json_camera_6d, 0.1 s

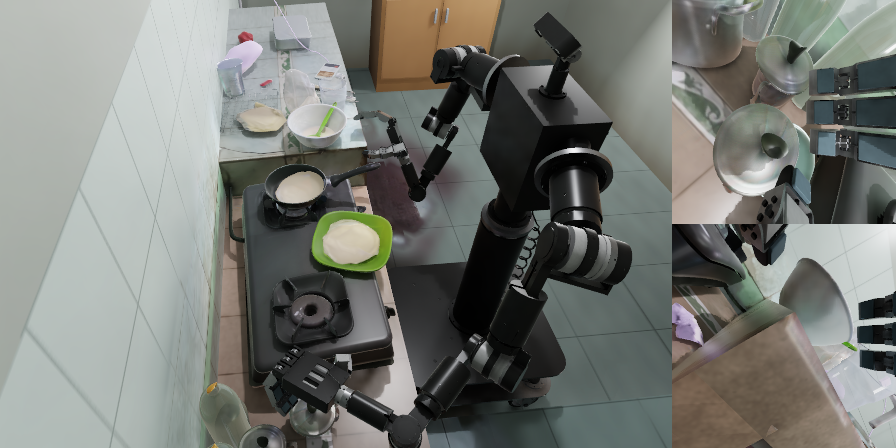R 109 -316 1838, -93 32 20, 20 86 -47, 114, tips -112 -40 144, -161 -173 131, -136 -195 131, -109 -214 123. L -76 419 1186, -8 79 61, -99 1 -15, 26, tips -110 69 128, -99 101 126, -74 117 125, -51 136 118. Camera 1310, 0 -71 -71
{"right": {"position": [0.109, -0.316, 1.838], "rotation": [0.326, 0.391, 0.861, 0.195, 0.863, -0.466], "gripper": 0.114, "thumb": [-0.112, -0.040, 0.144], "index": [-0.161, -0.173, 0.131], "middle": [-0.136, -0.195, 0.131], "ring": [-0.109, -0.214, 0.123]}, "left": {"position": [-0.076, 0.419, 1.186], "rotation": [0.124, 0.612, -0.781, -0.989, 0.011, -0.148], "gripper": 0.026, "thumb": [-0.110, 0.069, 0.128], "index": [-0.099, 0.101, 0.126], "middle": [-0.074, 0.117, 0.125], "ring": [-0.051, 0.136, 0.118]}}

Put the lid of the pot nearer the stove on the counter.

{"right": {"position": [0.109, -0.316, 1.837], "rotation": [0.327, 0.390, 0.861, 0.195, 0.863, -0.466], "gripper": 0.114, "thumb": [-0.112, -0.040, 0.144], "index": [-0.161, -0.173, 0.131], "middle": [-0.136, -0.195, 0.131], "ring": [-0.109, -0.214, 0.123]}, "left": {"position": [-0.072, 0.427, 1.186], "rotation": [0.164, 0.607, -0.777, -0.983, 0.040, -0.177], "gripper": 0.048, "thumb": [-0.110, 0.063, 0.133], "index": [-0.114, 0.120, 0.133], "middle": [-0.088, 0.137, 0.133], "ring": [-0.065, 0.156, 0.126]}}
